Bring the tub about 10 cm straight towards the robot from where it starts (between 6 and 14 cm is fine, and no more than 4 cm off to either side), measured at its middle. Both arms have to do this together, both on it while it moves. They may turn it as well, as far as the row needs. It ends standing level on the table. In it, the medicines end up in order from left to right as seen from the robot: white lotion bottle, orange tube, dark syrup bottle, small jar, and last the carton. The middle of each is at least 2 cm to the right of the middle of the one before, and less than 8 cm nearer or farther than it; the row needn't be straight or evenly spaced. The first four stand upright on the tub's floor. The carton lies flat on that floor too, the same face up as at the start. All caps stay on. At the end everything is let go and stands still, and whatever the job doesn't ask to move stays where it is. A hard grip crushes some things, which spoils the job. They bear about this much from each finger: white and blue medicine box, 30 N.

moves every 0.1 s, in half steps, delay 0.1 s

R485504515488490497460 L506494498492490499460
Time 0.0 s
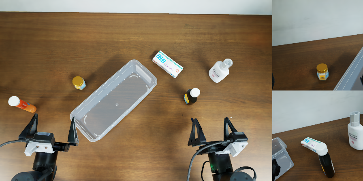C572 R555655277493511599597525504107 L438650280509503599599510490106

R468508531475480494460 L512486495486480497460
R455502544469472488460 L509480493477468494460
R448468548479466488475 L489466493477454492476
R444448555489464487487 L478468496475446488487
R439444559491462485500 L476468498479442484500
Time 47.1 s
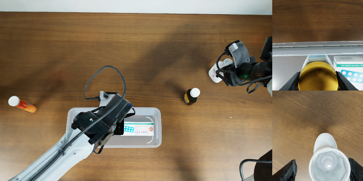C572 R579672325476587543589502546061 L476680281501596526600500498041

R507514507 L498528494494500502490
R507516511 L500528498
R505518512 L500532496494500502490
R505520512 L498532496494500502490
R505520512 L498532496494500502490
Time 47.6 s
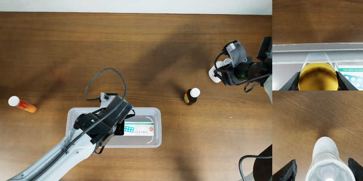C572 R578675326476587543589502546061 L476684281501596527600499498041

R505516510 L498528496494500502490
R506512506 L498524494494500504490
R506508504 L498518494494500504490
R508506505 L498516496494500502490
R508504503 L500514496494500502490
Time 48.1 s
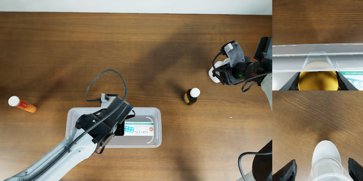C572 R577677327476587543589502546061 L476686281501596527600499499041

R508504503 L500514496494500502490
R508504503 L500512498
R506504504 L500506498
R504504502
hold
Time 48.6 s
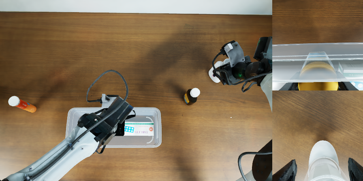C572 R578677328478587543589501545061 L476688280499597525600501498041

hold
hold
hold
R500498500500500500492 L502500500500500500514
R500500500500500500492 L502498500500500500514
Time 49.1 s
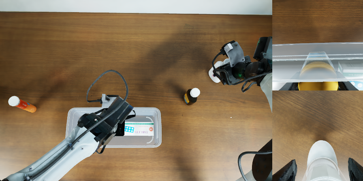C572 R579677328478587544589500545059 L476688280500597525600501498043

R500500500500500500484 L500500500500500500510
R500500500500500500484
R500500500500500500484
R500500500500500500484
R500500500500500500484
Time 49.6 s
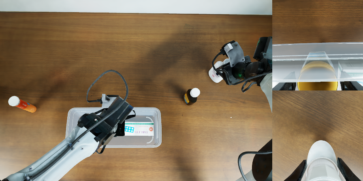C572 R579677328478587544589500545034 L476688280500597525600501498054

R500500500500500500484
R500500500500500500492
R500500500500500500492
R495464510506498500492 L507478509504500496500
R489428519512496497490 L513456517507500493500
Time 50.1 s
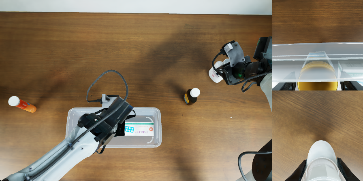C572 R579677328478587544589500545034 L476688280500597525600501498054

R457396515512488497490 L516428519507500493500
R429366514514480497490 L518400523511500491500
R417362515518478497490 L508398521511498491500
R421366514522478498490 L499406518511496491500
R427378510522480498490 L489418513509496493500
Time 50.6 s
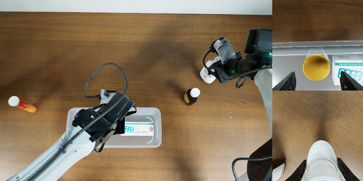C572 R566670326474589536585504553034 L477677281500597525600501498054

R450400508518486499490 L491438513508496495500
R444408506518484501490 L481440514508496495500
R436406503518482501490 L469442513508494495500
R422402500518478501490 L459436513510494497500
R438404503520484500490 L473442512510496495500
